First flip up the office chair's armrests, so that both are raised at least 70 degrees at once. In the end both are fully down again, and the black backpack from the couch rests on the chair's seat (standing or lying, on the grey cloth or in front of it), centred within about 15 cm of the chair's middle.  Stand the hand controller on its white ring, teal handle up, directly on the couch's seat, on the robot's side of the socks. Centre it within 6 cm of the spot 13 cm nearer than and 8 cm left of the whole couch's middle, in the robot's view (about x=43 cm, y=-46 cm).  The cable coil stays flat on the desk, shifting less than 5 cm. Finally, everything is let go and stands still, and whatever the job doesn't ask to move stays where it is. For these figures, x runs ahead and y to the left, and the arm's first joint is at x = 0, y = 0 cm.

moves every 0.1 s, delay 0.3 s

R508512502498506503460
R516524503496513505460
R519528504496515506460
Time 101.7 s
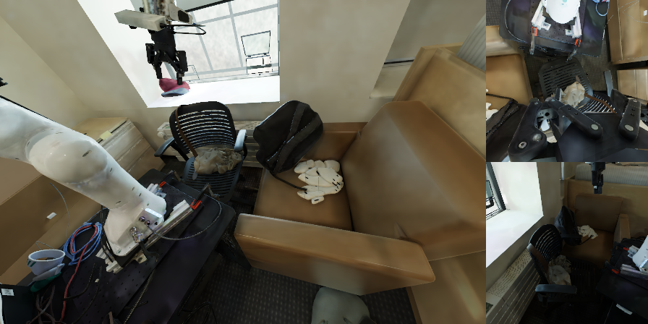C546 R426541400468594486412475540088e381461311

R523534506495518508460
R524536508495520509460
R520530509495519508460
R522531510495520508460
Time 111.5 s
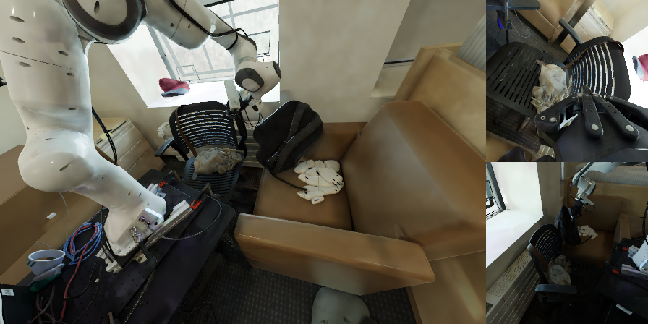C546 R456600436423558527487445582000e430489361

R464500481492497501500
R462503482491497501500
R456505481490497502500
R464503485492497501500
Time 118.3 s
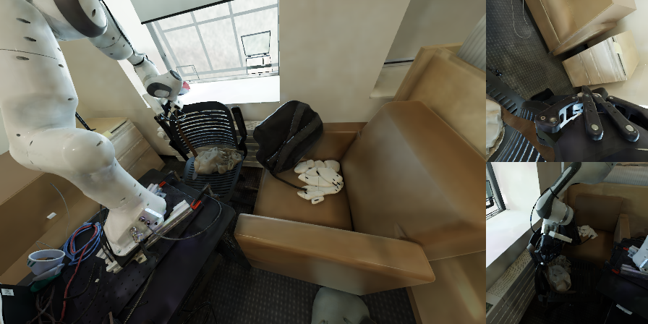C546 R342606468428569507446437556000e391482374

R504489490501500495500
R506500492
R506504494
R504502496
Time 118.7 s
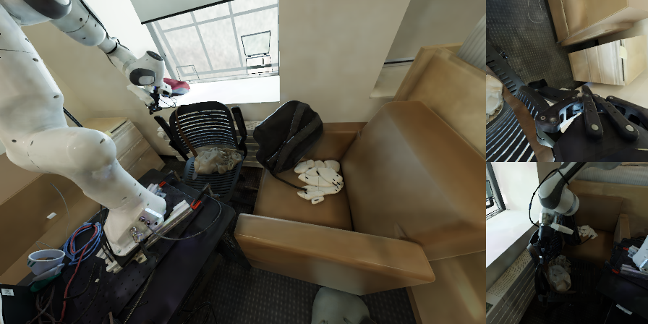C546 R341592467438578510432441544000e386473364

R502500497
R500498499
R500497499
R500497500
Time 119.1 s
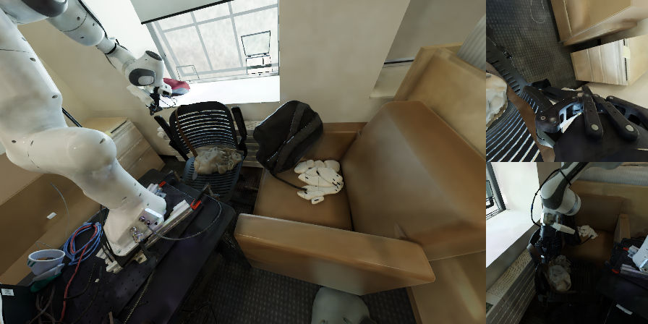C546 R342593466439579510432442544000e385473363

R500497499
R500498499
hold
hold
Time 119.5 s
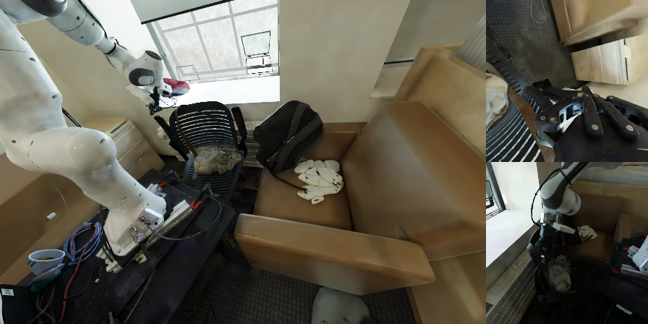C546 R342593466440579510432442545000e385473362

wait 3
R500500515502498493500
R500501530503496486500
R498499532503497487500
R494500543503496484500
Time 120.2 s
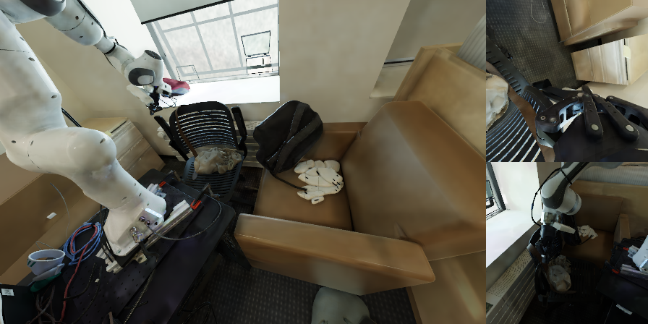C546 R343593465440580510431443545000e385472362

R496505550503496482500
R498508545503497485500
R497513547503497484500
R499517548503496481500
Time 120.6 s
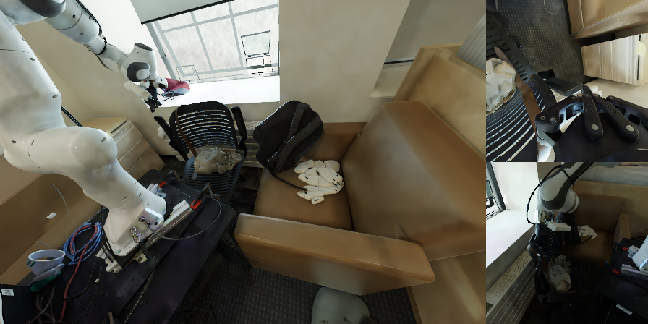C546 R344591471454588510421454540000e383473363

R500530545502495478500
R497541541502494478500
R495539530501496485500
R495543516500496486500
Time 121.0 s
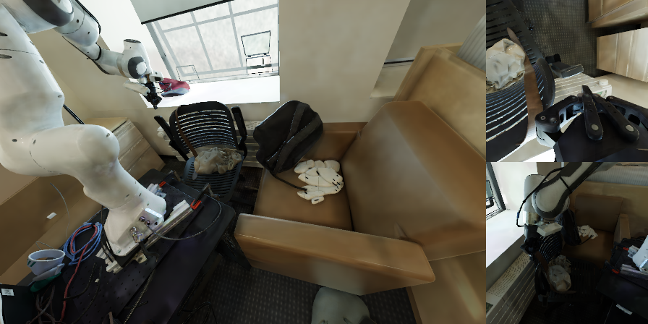C546 R344592482471595511412469535000e379477369

R497545505499495486500
R499535502499496489500
R496523489499496492500
R496512477499497495500
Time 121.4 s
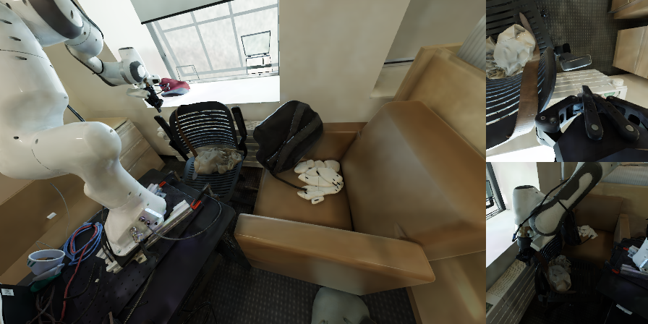C546 R343601486487599511406484531000e374483375

R498506473499497496500
R499504462498497497500
R499503455498497498500
R499503456498497498500
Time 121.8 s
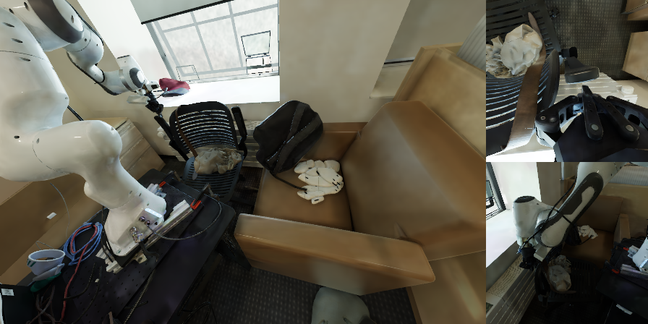C546 R342608484494599509404492528000e370485377

R499507451497497499500
R498510448497497500500
R498511453497497501500
R496515452497496502500
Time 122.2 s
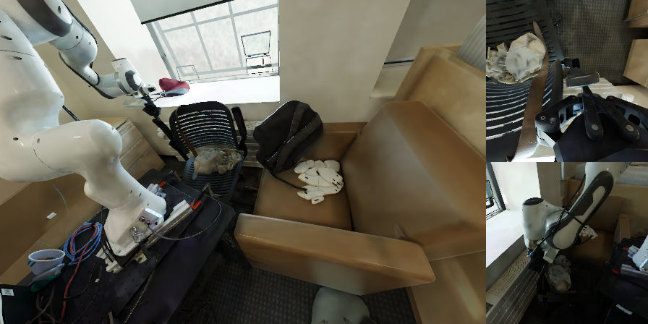C546 R341609474495600508404493526000e370481372

R495518452497496504500
R494518457497496504500
R494522457497495505500
R494524458497495505500
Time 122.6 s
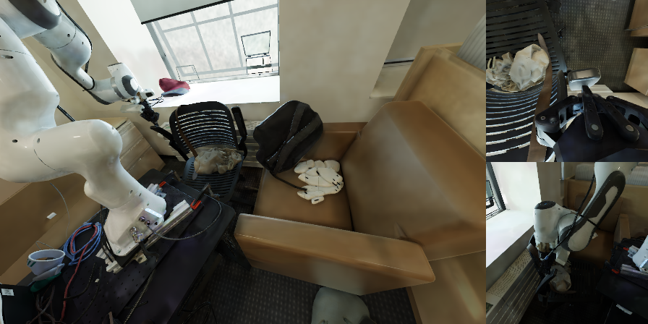C546 R341612461495600505403494524000e371477367

R495523464498495505500
R496527465498496505500
R496530466499497505500
R496528471500497504500
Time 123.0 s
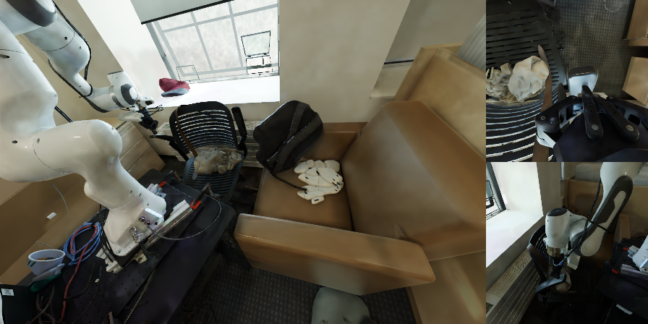C546 R340619449493600502403492522000e371475365

R496534473500497504500
R495539474500497505500
R496533482500498504500
R497536484500498504500
